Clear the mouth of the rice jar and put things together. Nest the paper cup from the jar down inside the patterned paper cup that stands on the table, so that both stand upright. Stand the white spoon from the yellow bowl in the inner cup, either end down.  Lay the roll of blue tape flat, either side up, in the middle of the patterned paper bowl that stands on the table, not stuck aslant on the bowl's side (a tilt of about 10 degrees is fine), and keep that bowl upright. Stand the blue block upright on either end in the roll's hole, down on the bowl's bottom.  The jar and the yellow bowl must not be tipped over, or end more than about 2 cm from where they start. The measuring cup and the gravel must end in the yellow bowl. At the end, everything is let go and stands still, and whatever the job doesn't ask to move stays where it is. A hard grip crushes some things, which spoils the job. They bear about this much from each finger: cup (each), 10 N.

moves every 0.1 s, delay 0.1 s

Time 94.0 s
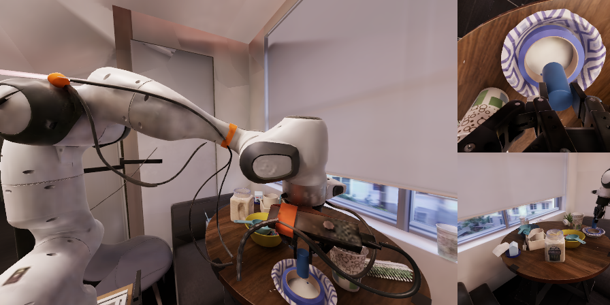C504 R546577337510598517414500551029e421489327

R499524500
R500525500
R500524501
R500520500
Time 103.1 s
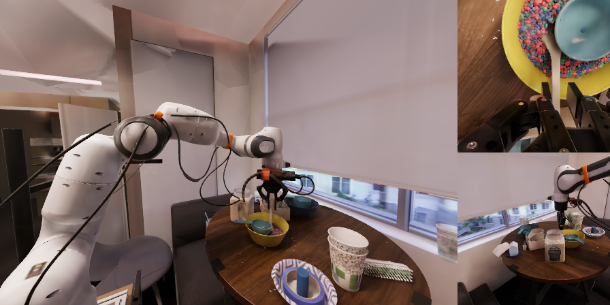C504 R547576405500600500405500530024e440500351

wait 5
R497508499
R495517499500501500500
R495516499
R496520500
R498520501
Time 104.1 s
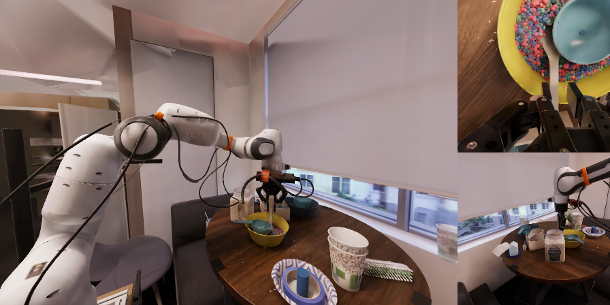C504 R546579405499600499405499530024e440500351

R498520501
R498517501
R499515501
R499513502
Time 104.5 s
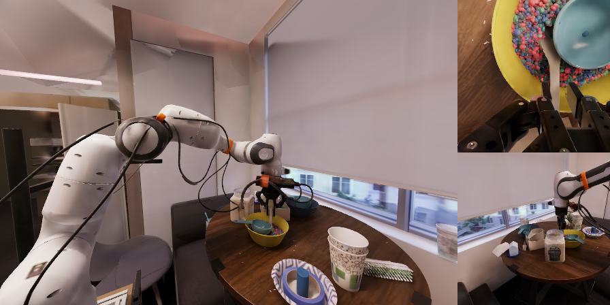C504 R545584405499600499405499530024e440500351

R500512502
R500513503
R500513503
R499511503
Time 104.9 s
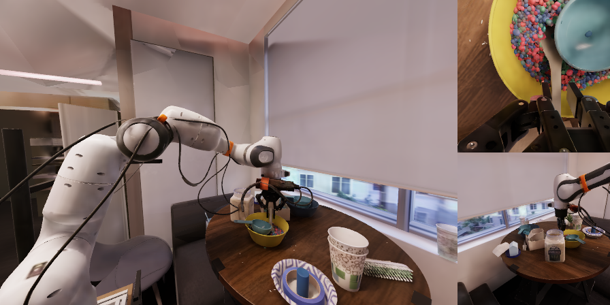C504 R545586406499600499405499530024e440501352

R499508502
R499505502
R499504501
R499503501
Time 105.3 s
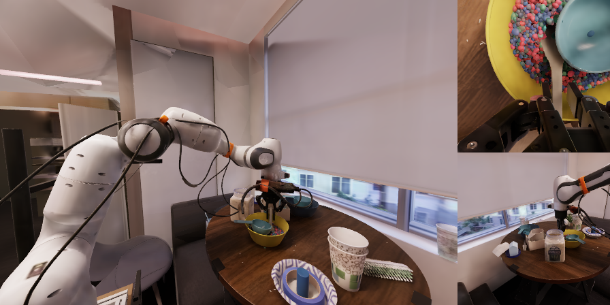C504 R545588406499600499405499530024e441501352

R498503501
R498501501
R497499500
R497498500
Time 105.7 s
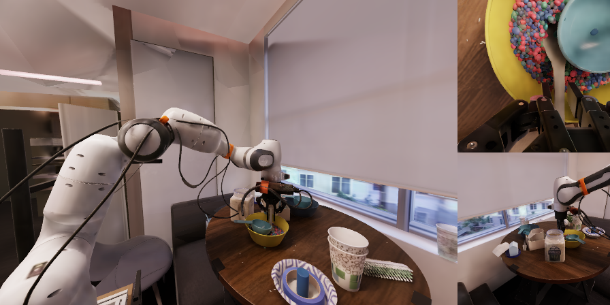C504 R546589406500600499405500531024e440501352

R498497500
R498498500
R499498500
hold
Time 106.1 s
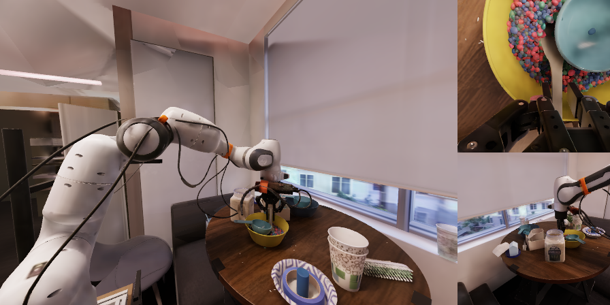C504 R545589406500600500405500531024e440501352

hold
hold
hold
R501501499500501500476
R501501499500501500476
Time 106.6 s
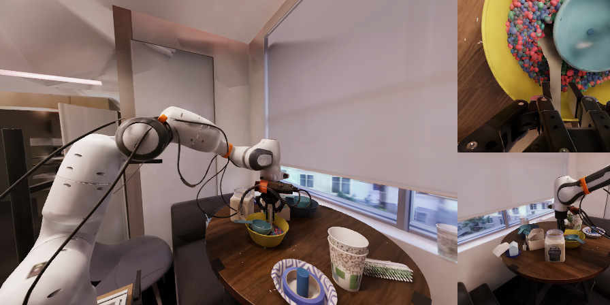C504 R545589406500600500405500531022e440500351

R501501499500501500479
R501500500500500500488
R501500500500500500489
R500500500500500500489
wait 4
R508492499503500499490
R515484498505500498490
R519473497512502496490
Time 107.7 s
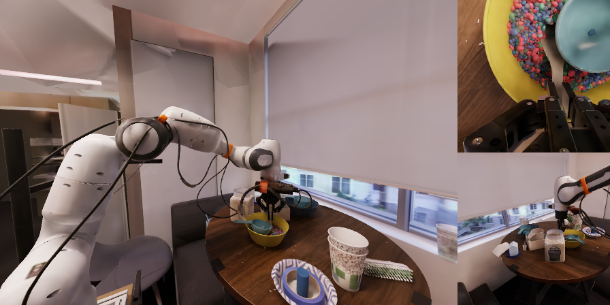C504 R546588406501600500405501532011e440500351

R520465497517503495490
R514459495521505493490
R508458491522507492490
R500460488522509491490
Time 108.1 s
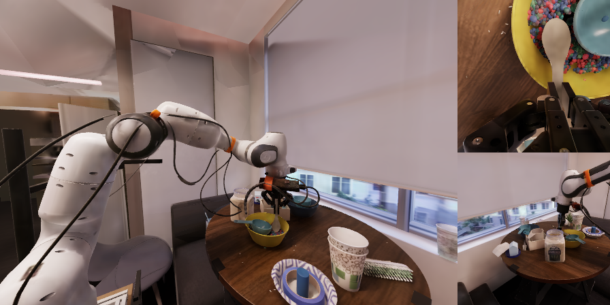C504 R553579405507599515408501538011e438498347

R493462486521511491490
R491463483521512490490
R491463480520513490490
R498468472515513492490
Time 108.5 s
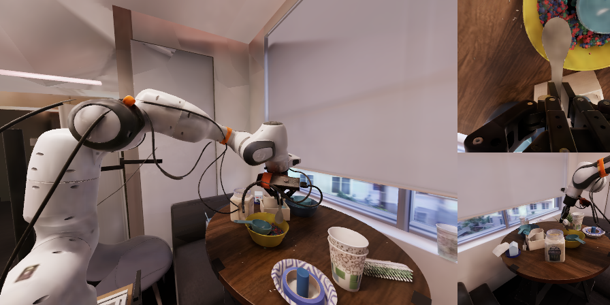C504 R555567401521592533414502550006e429493339

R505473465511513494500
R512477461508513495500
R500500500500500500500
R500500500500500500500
